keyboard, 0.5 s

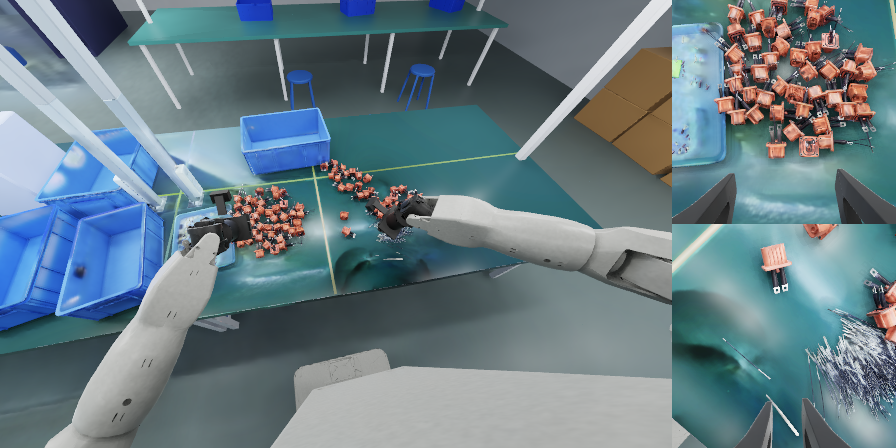R 173 648 407, -24 92 32, 57 -13 81, 17. L -286 547 345, -13 76 64, 98 0 20, 57. Base. Head -12 57. Camera 851, 1 84 55, 100 -2 0

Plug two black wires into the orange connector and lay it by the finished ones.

R> a1 f49 s18 k6 q21 l9
